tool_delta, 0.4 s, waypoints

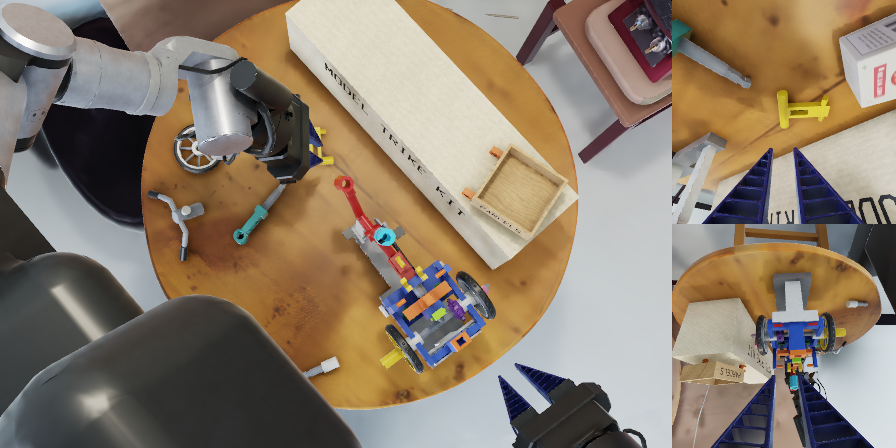R 220 1096 -16, -39 75 53, -81 0 -58, 24. L -29 1249 309, 36 93 -1, -2 2 100, 22. Camera 1312, 0 99 16, 100 0 0

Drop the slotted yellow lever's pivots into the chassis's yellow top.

R500500500500500500501 L504502548500501496499
